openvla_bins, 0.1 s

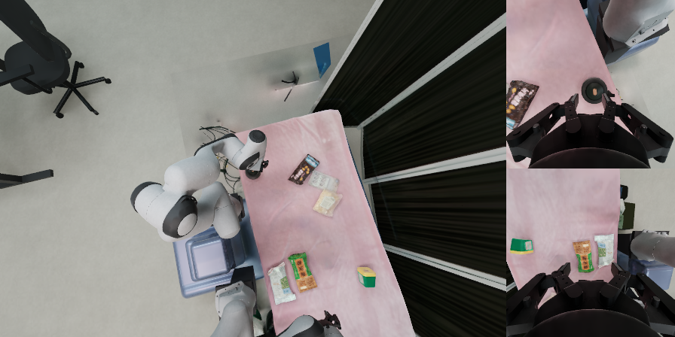R 260 618 862, -2 18 98, -99 16 -5, 85. L 12 -9 1149, -2 38 92, -99 -16 5, 50. Camera 1273, 0 -18 -98

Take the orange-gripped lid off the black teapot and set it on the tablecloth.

128 128 128 128 128 128 255 128 128 128 128 128 128 150
